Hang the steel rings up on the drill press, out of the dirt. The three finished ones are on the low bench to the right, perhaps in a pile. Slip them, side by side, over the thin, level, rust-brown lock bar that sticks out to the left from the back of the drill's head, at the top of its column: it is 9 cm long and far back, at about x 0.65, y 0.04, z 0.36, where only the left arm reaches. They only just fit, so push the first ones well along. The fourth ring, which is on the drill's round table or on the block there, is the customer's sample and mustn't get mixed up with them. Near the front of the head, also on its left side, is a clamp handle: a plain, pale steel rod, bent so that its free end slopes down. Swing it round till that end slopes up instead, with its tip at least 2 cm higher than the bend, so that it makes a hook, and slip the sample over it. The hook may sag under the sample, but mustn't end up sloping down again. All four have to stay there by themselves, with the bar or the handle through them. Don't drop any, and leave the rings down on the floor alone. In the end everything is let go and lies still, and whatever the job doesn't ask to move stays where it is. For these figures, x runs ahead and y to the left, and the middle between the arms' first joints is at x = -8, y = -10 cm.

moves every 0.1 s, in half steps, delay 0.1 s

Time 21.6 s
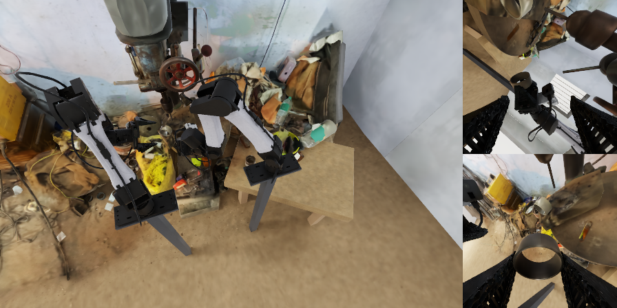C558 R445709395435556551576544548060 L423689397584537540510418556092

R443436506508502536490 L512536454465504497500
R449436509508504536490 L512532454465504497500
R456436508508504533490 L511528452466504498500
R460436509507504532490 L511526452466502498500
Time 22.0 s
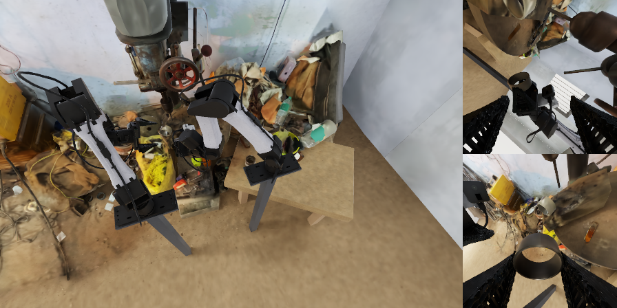C558 R442709395434555551575545549060 L423691397584537539510418557092

R461434508507504532490 L511526450466502498500
R463436509507504532490 L511526450466504498500
R461434508507502532490 L511524450469504498500
R464438508506502530490 L512520454472502496500
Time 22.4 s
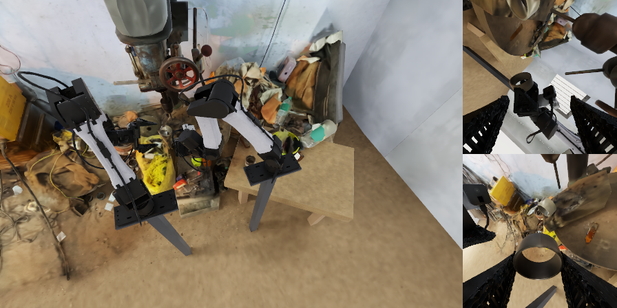C558 R441708395433553552574546549060 L423692397584539537511420559092

R468446507506502527490 L512512460476502495500
R476454506506502522490 L509506471482502495500
R481464503503500516490 L504500483489500497500
R489474502502500511490 L500496492494498497500
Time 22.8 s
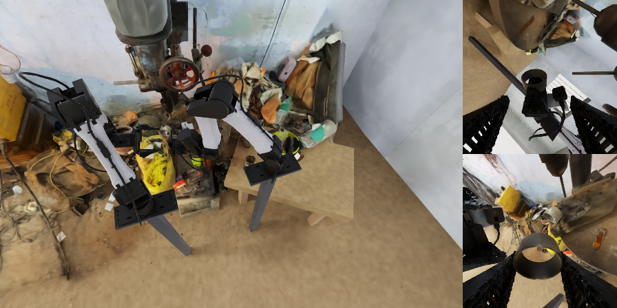C558 R438704396429547553571551549060 L425694392585542532511426567092

R493484501501500507490 L499496496
R496488501 L499496501
R499492501 L498496504
R500496500 L498496504
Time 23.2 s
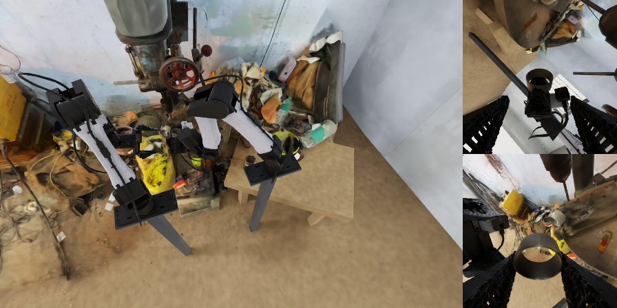C558 R437702396428544554569554549060 L425694391585542531510428568092

L498496504
L500496503
L500496503
L500496503
L498496504
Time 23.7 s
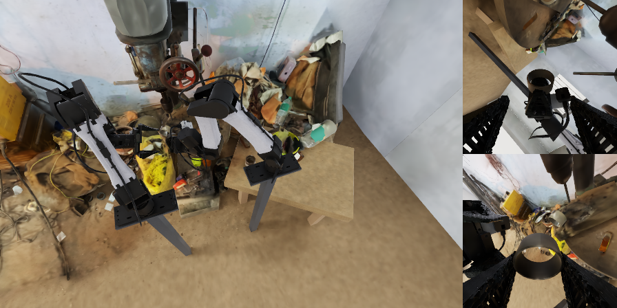C558 R437701396427543554568554549060 L425694391585542531510428569092

L498496504
L498496504
L498496504
L498496504
L498496504
L498496504
L503498506
L505498506
L517502509
L526506511
L537508517506502503500
